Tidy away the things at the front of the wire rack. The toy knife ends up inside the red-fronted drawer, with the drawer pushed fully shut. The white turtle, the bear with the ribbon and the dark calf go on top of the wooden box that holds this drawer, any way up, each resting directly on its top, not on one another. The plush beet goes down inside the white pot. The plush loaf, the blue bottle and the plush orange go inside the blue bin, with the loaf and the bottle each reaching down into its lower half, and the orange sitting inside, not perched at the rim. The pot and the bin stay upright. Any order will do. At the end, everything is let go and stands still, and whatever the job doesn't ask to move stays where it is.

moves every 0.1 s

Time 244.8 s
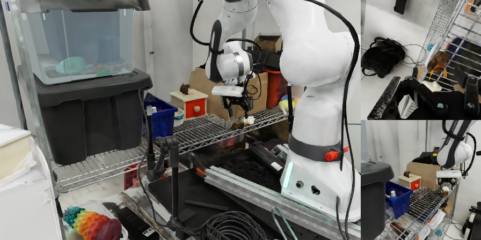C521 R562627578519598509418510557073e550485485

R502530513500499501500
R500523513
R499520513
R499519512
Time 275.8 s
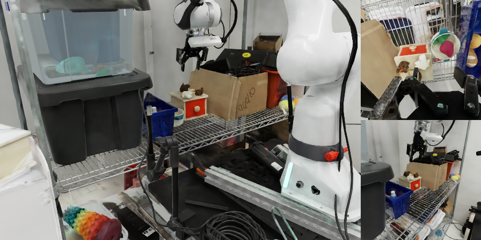C521 R507573594488596525409499459071e558471476

R505467464503497506500
R503483476502498504500
R501493486502498504500
R499496491502498503500
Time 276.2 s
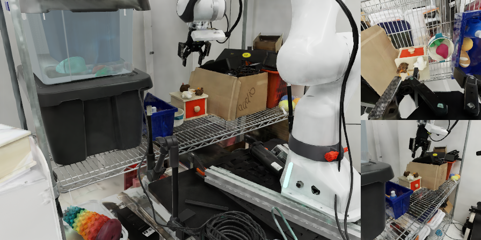C521 R508568588487596525409498459071e561465469

R498494494503498503500
R499492494502499503500
R500492495
R501494496
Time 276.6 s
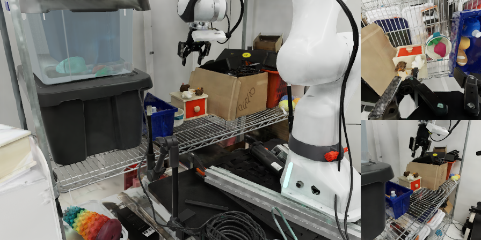C521 R508567587484595526409496458071e562464468

R501497498
hold
R500502502
R499503502
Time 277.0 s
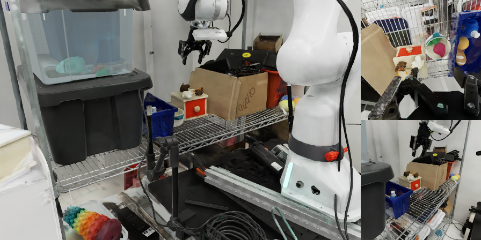C521 R508566586483595526409496458071e562463466

R499502503
R499502503
R499502503
R499502503
R499502503
R499502503
R499502503
R499501503
R499500503
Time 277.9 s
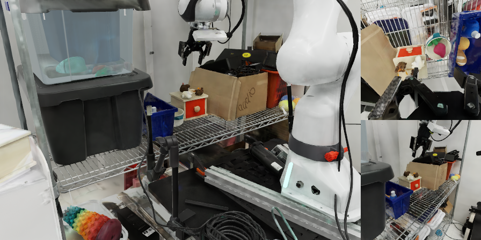C521 R508567586484595526409496458071e562463467

R499499503
R499498502
R499499502
hold
